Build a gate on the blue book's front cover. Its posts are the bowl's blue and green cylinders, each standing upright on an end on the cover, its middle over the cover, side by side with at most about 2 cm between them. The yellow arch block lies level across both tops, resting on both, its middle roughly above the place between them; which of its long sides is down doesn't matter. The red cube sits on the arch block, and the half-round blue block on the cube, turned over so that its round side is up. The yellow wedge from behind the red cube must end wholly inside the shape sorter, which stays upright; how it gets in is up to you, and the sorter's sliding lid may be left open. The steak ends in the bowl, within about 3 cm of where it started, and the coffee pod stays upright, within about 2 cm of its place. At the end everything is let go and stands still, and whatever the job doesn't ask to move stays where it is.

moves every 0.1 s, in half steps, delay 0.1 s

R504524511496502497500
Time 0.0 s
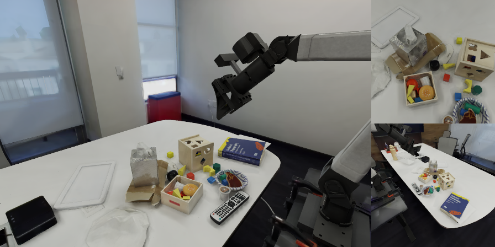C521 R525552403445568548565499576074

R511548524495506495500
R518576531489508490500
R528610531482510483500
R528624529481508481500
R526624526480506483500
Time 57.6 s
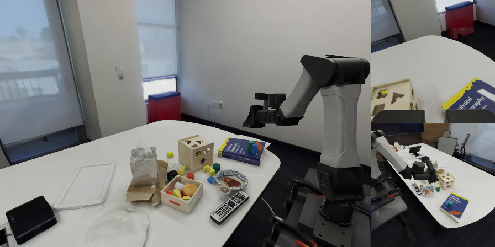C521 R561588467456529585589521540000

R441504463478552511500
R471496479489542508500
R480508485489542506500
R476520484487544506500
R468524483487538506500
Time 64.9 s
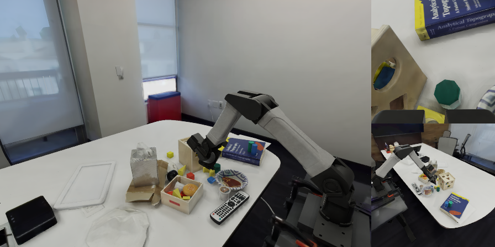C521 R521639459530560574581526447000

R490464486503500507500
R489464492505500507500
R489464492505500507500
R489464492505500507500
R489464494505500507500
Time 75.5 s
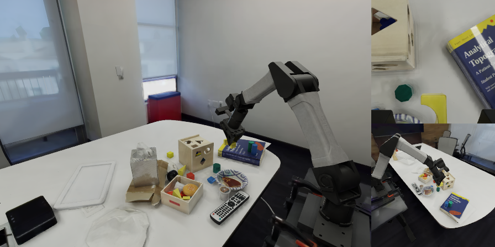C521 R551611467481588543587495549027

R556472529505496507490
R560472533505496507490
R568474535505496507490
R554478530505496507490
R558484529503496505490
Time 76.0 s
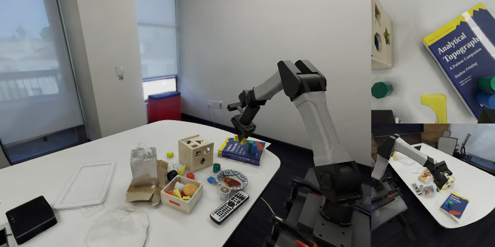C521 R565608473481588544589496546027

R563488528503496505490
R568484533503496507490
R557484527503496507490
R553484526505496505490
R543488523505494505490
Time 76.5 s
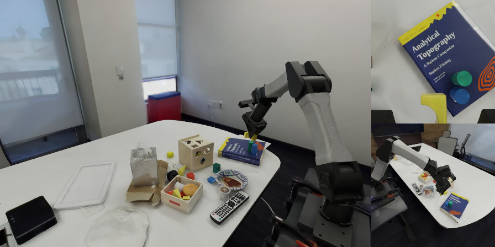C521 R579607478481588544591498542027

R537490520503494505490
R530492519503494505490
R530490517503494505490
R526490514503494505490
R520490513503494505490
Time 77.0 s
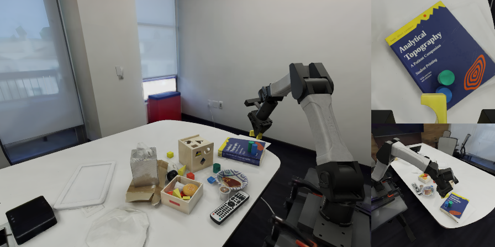C521 R586606480481588544591499541027

R518492513503494505490
R516492513504496503490
R519492511504496503490
R517492511504496503490
R513492508504496503490
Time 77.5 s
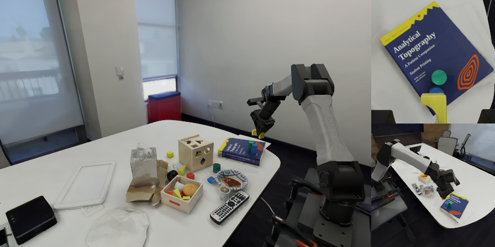C521 R589606482481587545591499541027

R509494507504494503490
R503494505503494505490
R503494507503494505490
R503494505504494503490
R503494505504496503490
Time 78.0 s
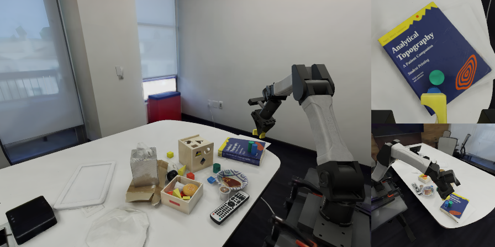C521 R590606482480587545591499541027

R503494505
R501494504
R499494504
R499496504
R500496502
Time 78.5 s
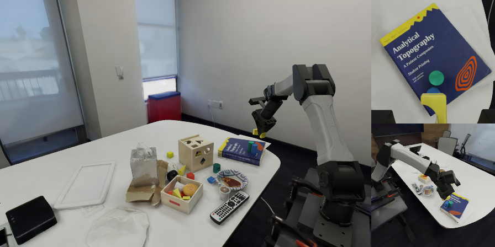C521 R591605482479587545590500543027

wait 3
R492512513500508500490
R482526526500516500490
R476542535500524500490
R473556530496532499490
R476548514492526499490
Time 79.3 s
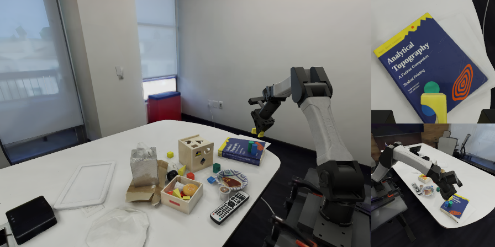C521 R590608488480585550593500537027

R482542509492522499490
R490536513496520497490
R494528511498516498490
R494534501496512497490
R491536495494510497490
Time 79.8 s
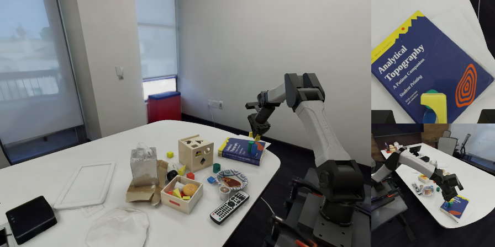C521 R588614491485585550596500528027

R491538493494508497490
R490536488492506497490
R490538486492504497490
R490540488494504497490
R490540488494504499490
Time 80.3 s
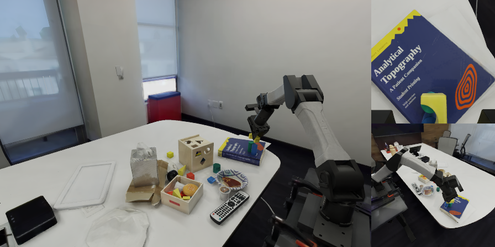C521 R588617492486585551597500526027

R491544482492504499490
R489550478490504498490
R489548476488504498490
R490544474488504498490
R490540474488504498490
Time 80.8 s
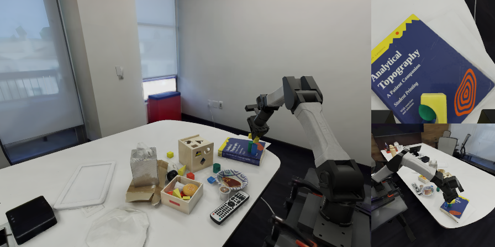C521 R588618494486584553597499526027

R490536474488504498490
R489536476488504498490
R489534476490504498490
R491532476490502498490
R495522483492502499490
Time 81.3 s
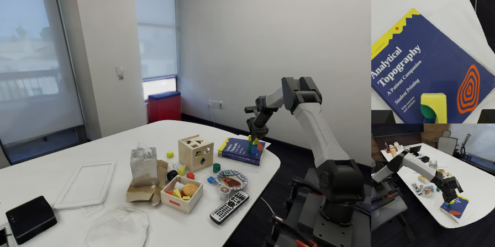C521 R587621492487585551597499525027

R500514490
R499514492
R499514492
R499512492
R499512492
R499512492
R499512492
R499512492
R499510494
R499510494
R499510494
R499510494
R499510494
R499510494
R499510494
R499510494
R499510494
R499510494
R499510494498500500540
R499510494498500500540
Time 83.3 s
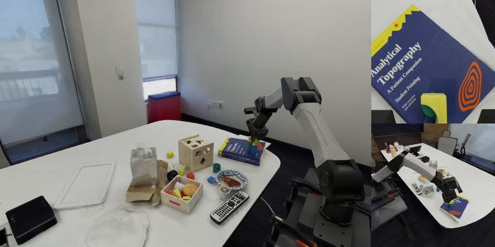C521 R587621492488585551597499524028

R499508496498500500538
R500476516508500501517
R502440537518500501500
R504436539518500501500
R508394528520500499500
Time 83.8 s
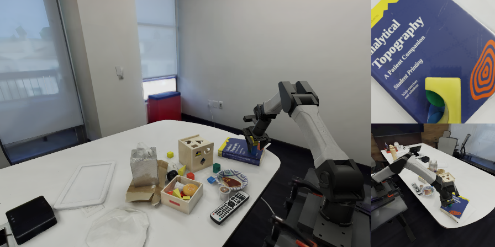C521 R586631486488590543597501524069

R511350518526500500500
R514328488522500499500
R517338454514500500500
R491380424508504499500
R465416408506508501500
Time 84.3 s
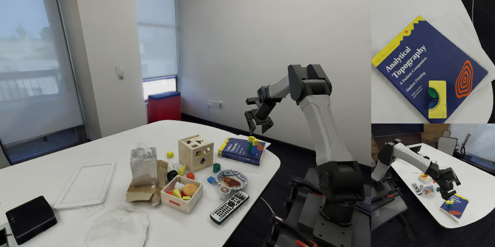C521 R586604485488583554597498524068

R448470415500512502490
R434504431498512502490
R432528441496514501500
R463528454494512501500
R468524457496514499500
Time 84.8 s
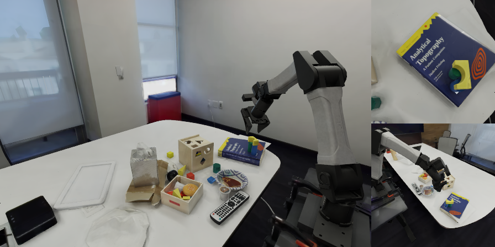C521 R574599470489583555598500521059

R462516460500516500500
R449518452500516500500
R457514461500512500500
R461518462498514500500
R462524460498516498500
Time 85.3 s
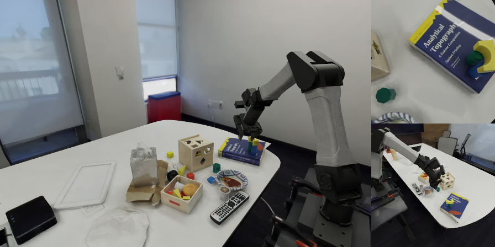C521 R564605462491584554599500516058

R451530452496516497500
R460524459496514499500
R459520465498516500500
R456522467500518498500
R444532459498518498500
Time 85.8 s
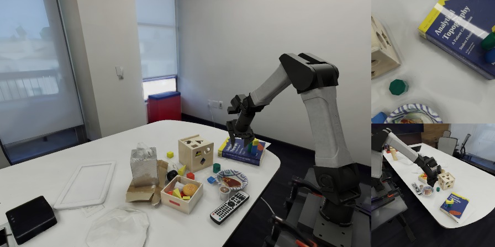C521 R553609455495585553600500509058

R461528466498514498500
R462532470498516498500
R458538471497518495500
R442544467497518495500
R430548467495516495500
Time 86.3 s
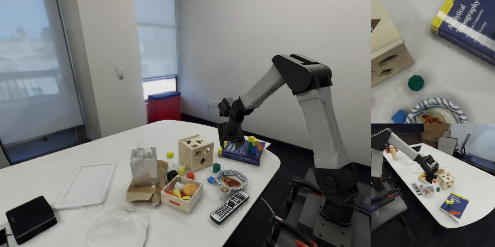C521 R541611449499584555600500503058

R429542475496518497500
R429532487502520498500
R429530491502520498500
R427532491502520498500
R427534491502520498500
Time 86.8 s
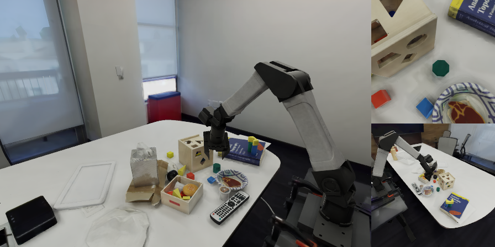C521 R525617443504585553600498496058

R424528493504520499500
R422520496506520501500
R419514500506518503500
R419516500506518503500
R419520500506518503500
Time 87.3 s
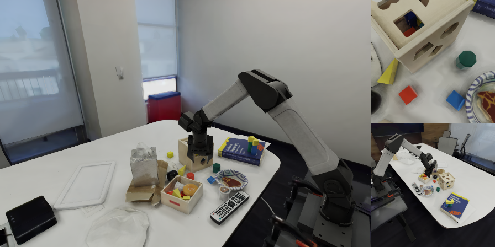C521 R507619440508584554599499488058

R425524499506518503500
R451542505504514501500
R476554513502512498500
R496560516501510496500
R504558513499508494500
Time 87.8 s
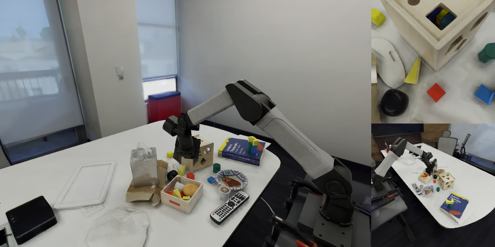C521 R494623441509582556598502481058

R506544511499506496500
R506536511
R508534513
R510536514
R512540514
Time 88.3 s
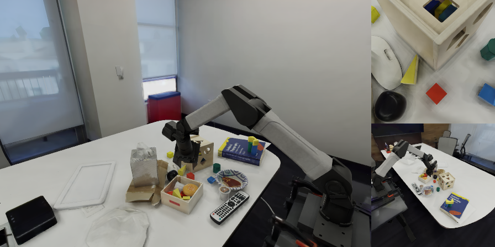C521 R493627441511582556598501479058

R514542512497502495500
R515544510495500493500
R515538510497500495500
R515530510
R515524510
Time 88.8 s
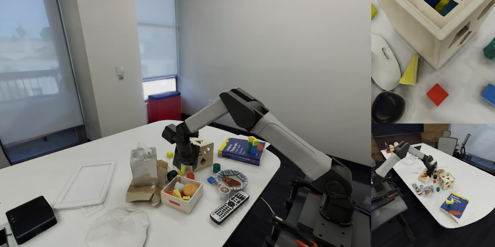C521 R493630442511582556598502479058

R517526505495500493500
R517526505495500493500
R516526504497500493500
R514522504497500495500
R510514502
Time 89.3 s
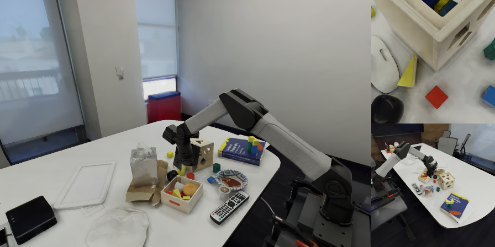C521 R494632443512583555598501479058

R504506503
R498500500
hold
hold
R499510506
R502522514
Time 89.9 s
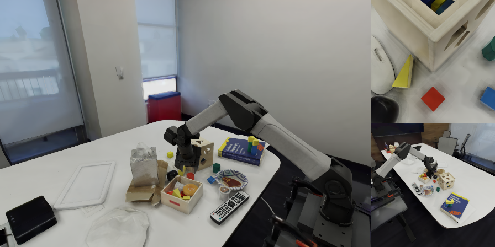C521 R495634443512583555598499479058

R503530519
R507530521
R505526519
R502520516
R498518516
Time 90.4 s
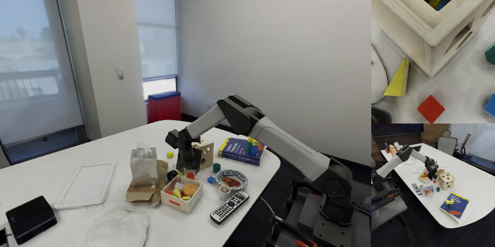C521 R497639446514583555598498478058

R498518516
R498520516
R500522516
R498514510
R499512508
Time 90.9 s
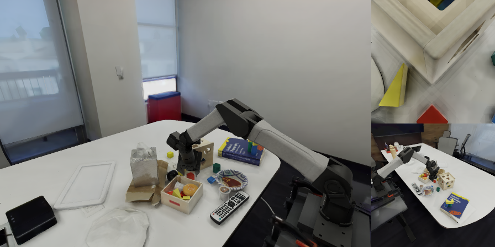C521 R497644449514583555598498478058

R497510510
R496512512
R498514512
R500516510
R498516510
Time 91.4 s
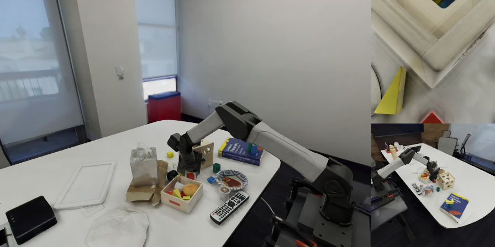C521 R498646451513583555598498479058

R497510508
R495504505
R495500503
R496498501
R496498501
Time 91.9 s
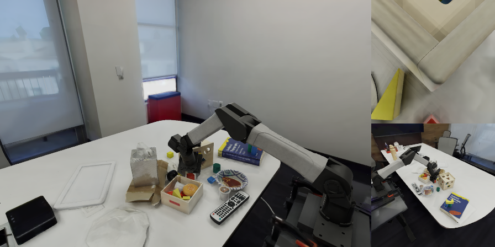C521 R498648452513583555598498479058

hold
hold
hold
hold
hold
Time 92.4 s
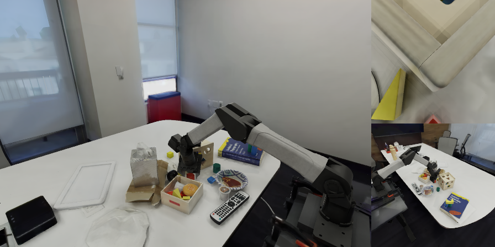C521 R497648452512583554598499479058

hold
R500498500500500500468
R500498500500500500468
R500498500500500500483
R500498500500500500490
R500498500500500500490
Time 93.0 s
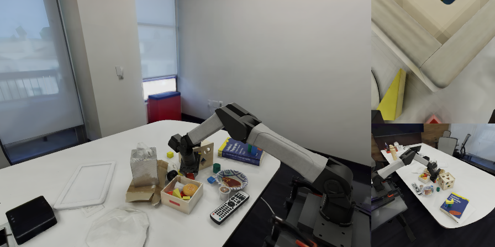C521 R497648452512583554598499479037

R500498500500500500490
R495456503502500502490
R491414509503500505490
R495370507505502505490
R494330515509502507490
R489352519511502510490
R519362519511504510490
R557378513507506505490
